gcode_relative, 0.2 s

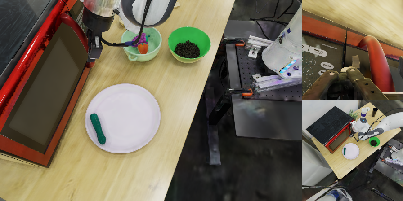R 688 139 137, 36 14 -92, -30 95 3, 53. Camera 464 547 637, 4 -45 -89, -100 -8 0

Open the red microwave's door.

G91 G1 X0.1 Y-0.4 Z-0.1 A0.0 B0.0 C0.0 S53.5
